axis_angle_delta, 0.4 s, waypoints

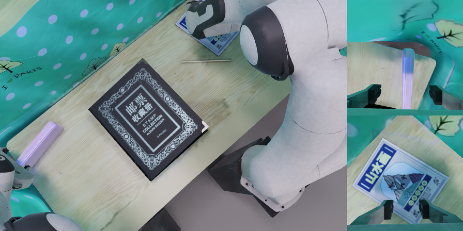R 477 -428 64, 0 0 -100, -70 -71 0, 42. L 497 355 129, 6 -24 -97, 96 26 -1, 78. Camera 146 31 1056, 16 -14 -98, -64 -77 0

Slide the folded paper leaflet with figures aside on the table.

right position: 1.8 -0.9 -1.4; rotation: 0.10 0.78 -0.62 0.1; gripper: 4.4
left position: 0.5 0.4 -2.5; rotation: 0.00 -0.39 -0.92 0.4
